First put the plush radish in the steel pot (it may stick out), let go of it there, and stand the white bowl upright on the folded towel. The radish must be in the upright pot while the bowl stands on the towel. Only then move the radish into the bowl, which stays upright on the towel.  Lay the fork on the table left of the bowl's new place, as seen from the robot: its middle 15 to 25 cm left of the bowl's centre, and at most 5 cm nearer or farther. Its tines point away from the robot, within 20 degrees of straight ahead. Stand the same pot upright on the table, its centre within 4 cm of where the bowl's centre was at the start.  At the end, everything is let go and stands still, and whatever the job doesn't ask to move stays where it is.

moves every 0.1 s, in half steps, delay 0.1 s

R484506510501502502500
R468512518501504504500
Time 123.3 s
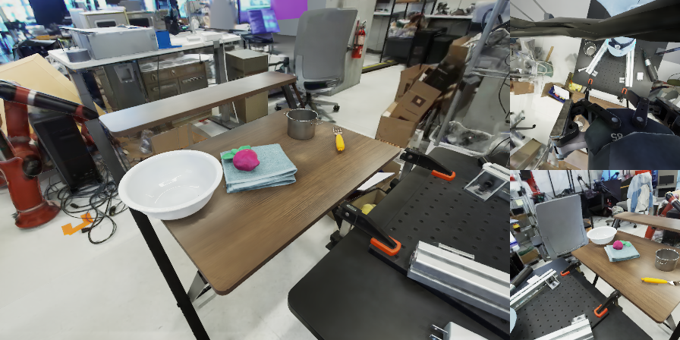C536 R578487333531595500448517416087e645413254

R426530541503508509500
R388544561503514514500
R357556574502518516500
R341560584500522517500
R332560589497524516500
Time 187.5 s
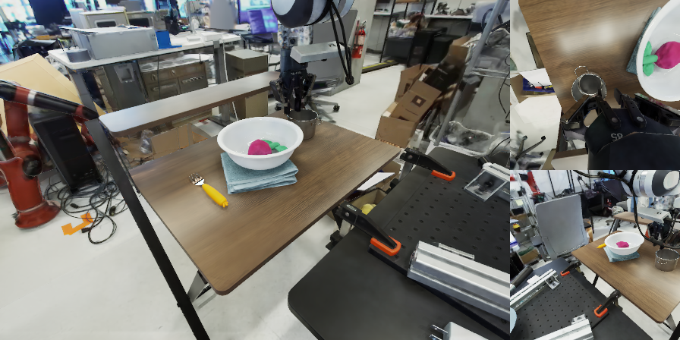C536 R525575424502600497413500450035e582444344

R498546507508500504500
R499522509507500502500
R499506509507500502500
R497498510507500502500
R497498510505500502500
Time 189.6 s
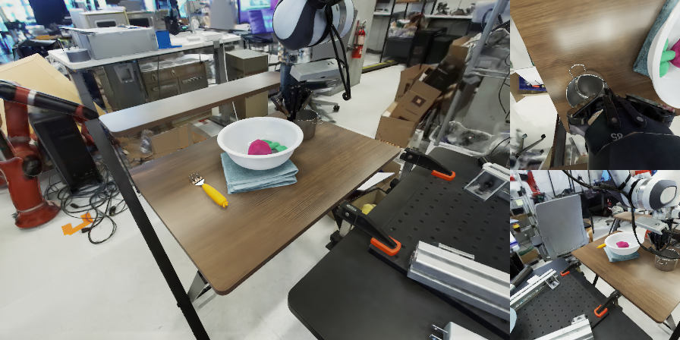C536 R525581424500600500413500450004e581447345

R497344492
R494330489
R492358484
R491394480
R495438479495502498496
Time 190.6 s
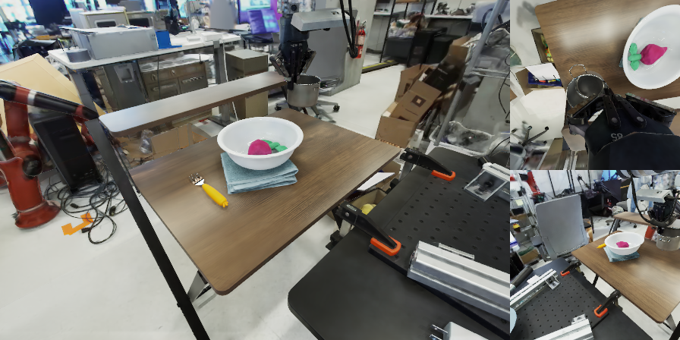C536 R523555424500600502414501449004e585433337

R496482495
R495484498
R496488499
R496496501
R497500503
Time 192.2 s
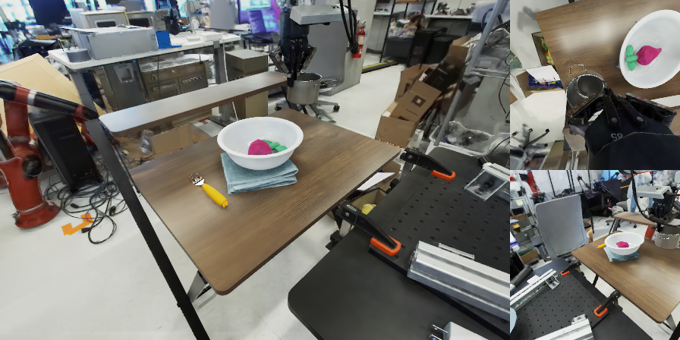C536 R523553423500600500413500451004e586433337

hold
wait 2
R486498486
R471498472
R436494438
R408492408
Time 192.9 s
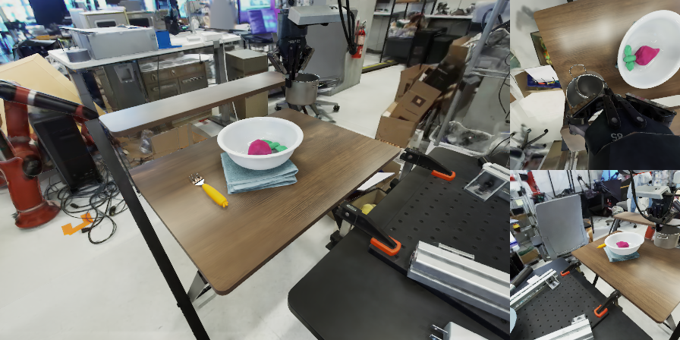C536 R521553421499600500413499450004e585433336

R384490382
R377488368
R380488364
R387488366
R391488371504502494496
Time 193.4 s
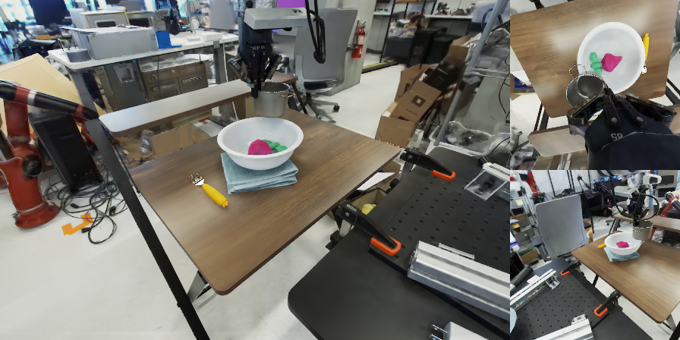C536 R496553400498600498414497450004e577433330

R393490377504502494496
R390490382504500494496
R385494386506500494496
R380502390506500494496
R376510391506502494496
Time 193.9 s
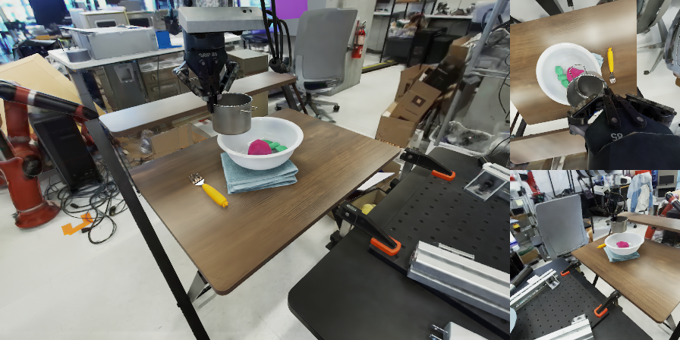C536 R473550374498600497414497450004e568434322

R372518391507502495496
R370522391507502495496
R381548409507500495496
R393574426507500495496
R423608462507502495496
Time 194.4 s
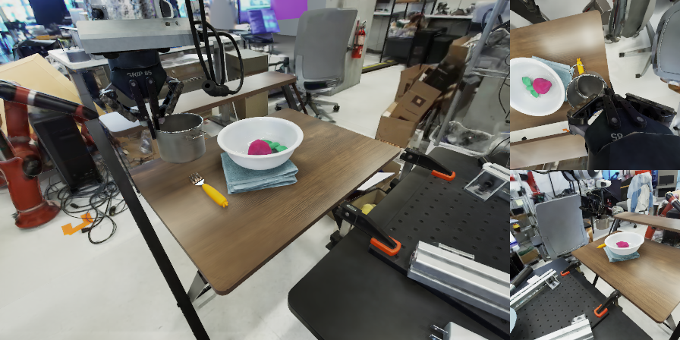C536 R450553351499600497414497450004e557443315

R448634491508502497496
R471630513508502497496
R480614522510500499496
R484582521511500500496
R486554514511500502496
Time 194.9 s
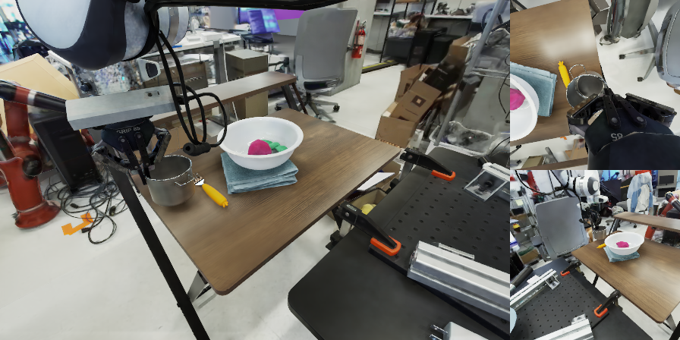C536 R444575346501600495413499451004e548460315

R489536510511498502496
R492526507511498502496
R492516507511498502496
R492510507511498502496
R493506509511498502496
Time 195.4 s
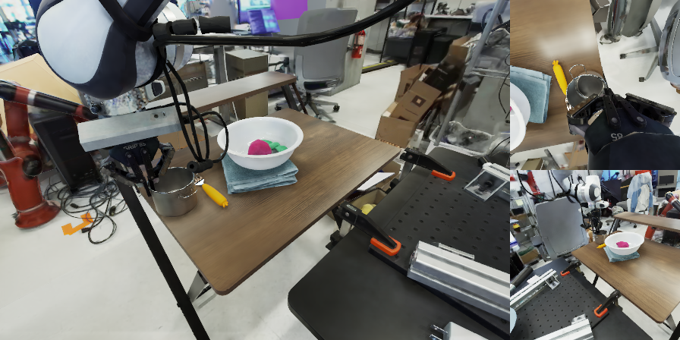C536 R444581346501600495413499451004e547465316

R493506509511498502496
R494506508511498502532
R494506508511498500532
R498506505509498501530
R498506501506500500522
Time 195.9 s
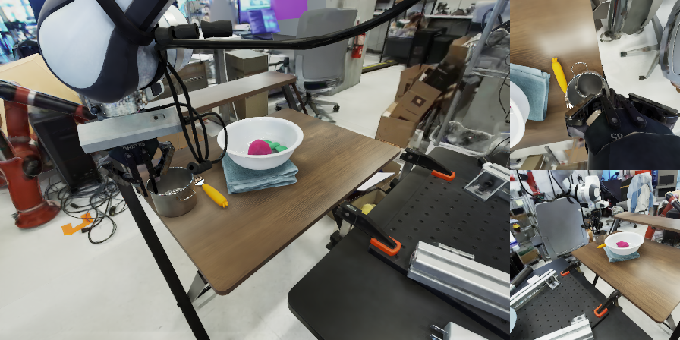C536 R443581347500600498413499450019e547465315

R500504500504500501513
R504502501
R504500501
R506500500
R506500500
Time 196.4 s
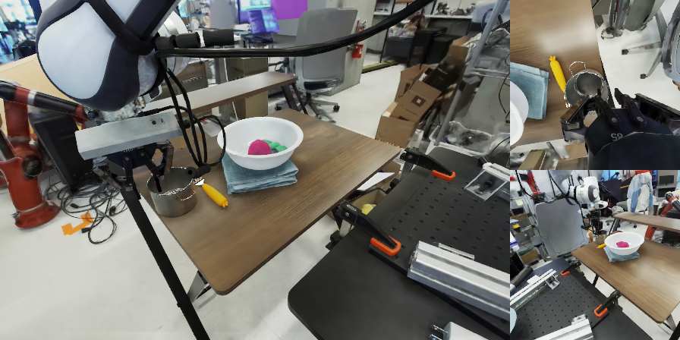C536 R443582347500600501413500450036e546465314

R504498499
R504496499
R502496499
R502496499
R502496499
R502496499
R502496499
R502496499
R501496497
hold
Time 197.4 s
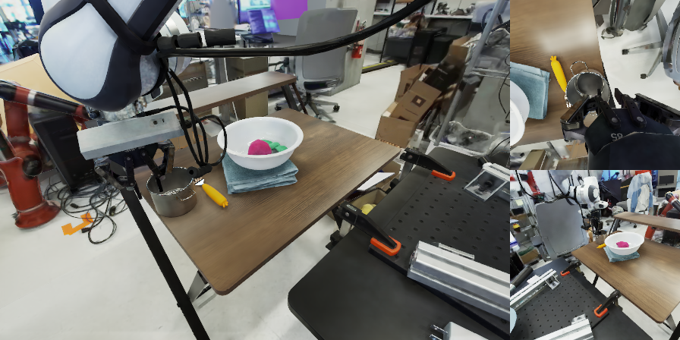C536 R443582347500600501413500450036e546465314

hold
hold
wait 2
R499480498
R500458500
R513408508499500498517
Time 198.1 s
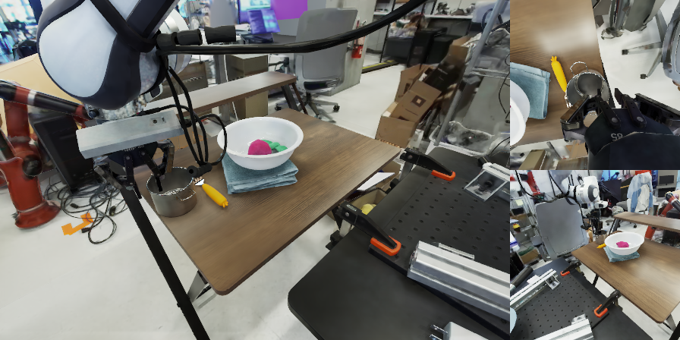C536 R443581347500600501413500450036e547463314

R529364517499500498517
R551348524497500497540
R570348530496500495531
R569384522496498495531
R562422512496496495523
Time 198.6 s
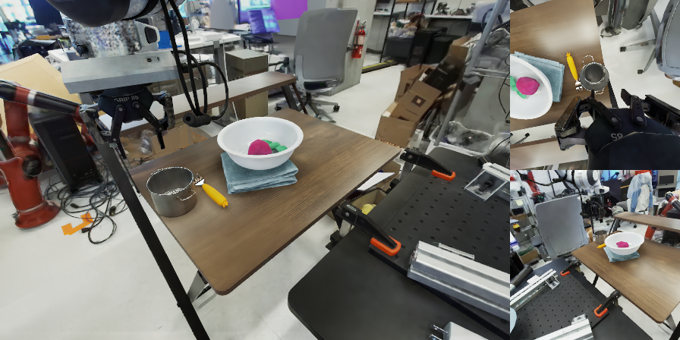C536 R446558353498600502412499452068e552450315

R544464497494494496514
R528490490494494496506
R517502488494494496500
R509504490494496496500
R504502492495496498500
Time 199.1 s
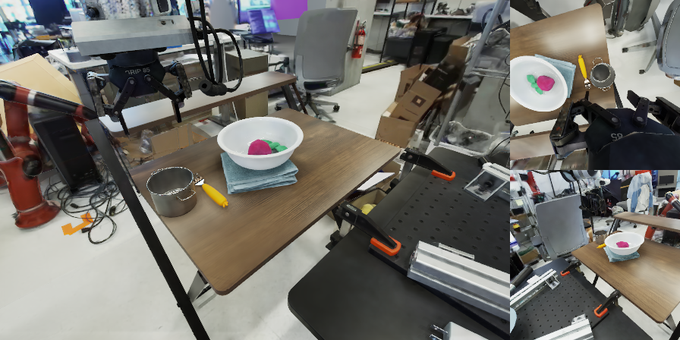C536 R452551354499600502412501452087e557441314

R502498495495496498500
R501498496496496499500
hold
hold
hold
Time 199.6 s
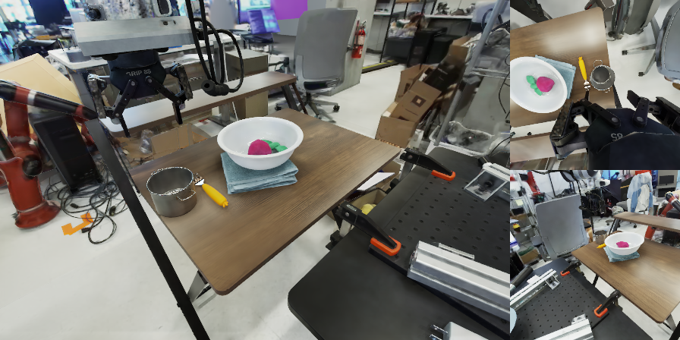C536 R453552353500600501413500450087e557441314

R499498503
R497498503
hold
hold
hold
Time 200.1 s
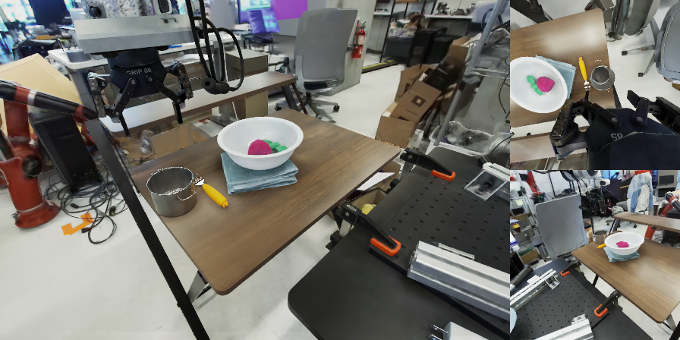C536 R453551353500600500413500450087e558441314

hold
hold
hold
hold
hold
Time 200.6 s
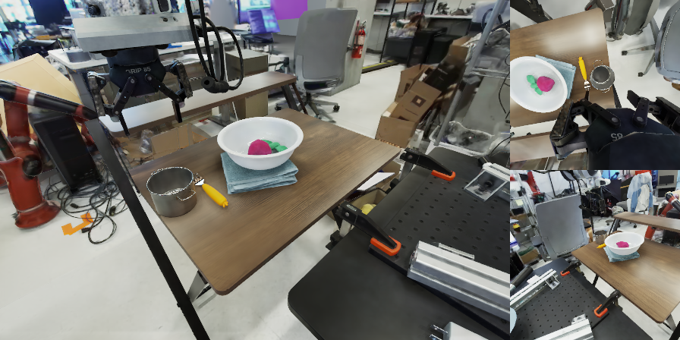C536 R453551353500600500413500450087e558441314

hold
hold
hold
hold
hold
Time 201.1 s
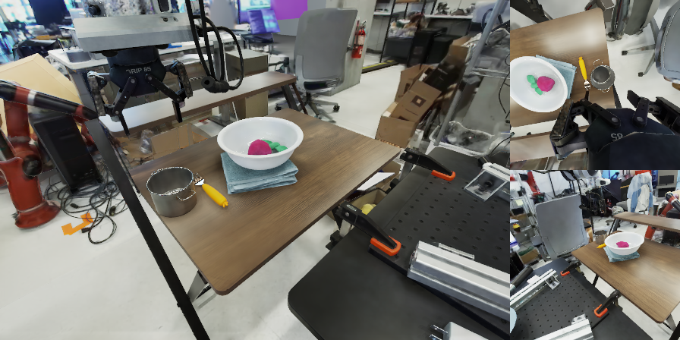C536 R453551353500600500413500450087e558441314

done
